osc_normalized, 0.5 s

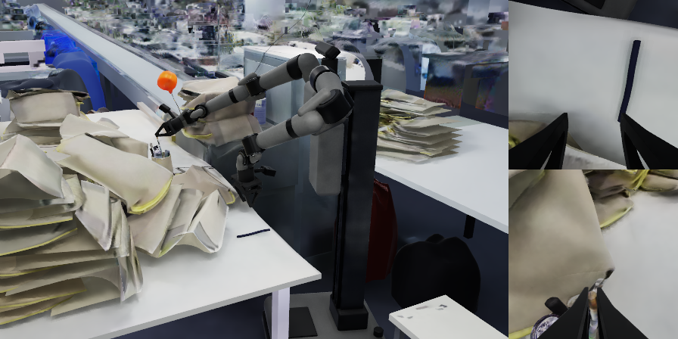R 652 -464 170, 86 -17 -48, -24 -97 -9, 7. L 300 200 110, -7 -13 -99, -44 89 -9, 44. Camera 443 1799 812, -10 -93 -34, -99 10 0

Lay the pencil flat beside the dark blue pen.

[0.014, -0.004, 0.171, 0.000, 0.000, 0.000, 1.00, 0.034, -0.059, 0.024, -0.081, 0.049, 0.059, 0.02]
